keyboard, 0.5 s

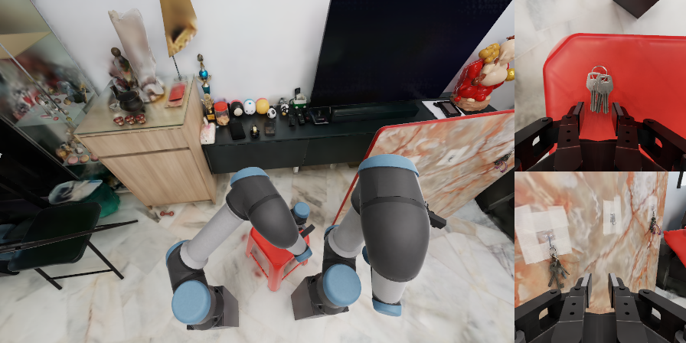R 621 714 385, 62 21 75, 77 0 -64, 20. L 187 1142 439, 0 100 0, -80 0 -60, 32. Camera 1173, -2 79 62, 100 3 0

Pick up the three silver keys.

L> f2
